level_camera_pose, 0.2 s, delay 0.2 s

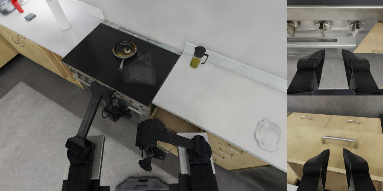R 90 1122 178, 36 93 10, -81 26 52, 24. L -136 1121 490, 37 69 62, 86 0 -51, 31. Camera 1269, -1 88 47, 100 2 0
R522780295536593510419526552024 L466780372537569562586500449031

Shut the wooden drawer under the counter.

R523802296536593510418526550023
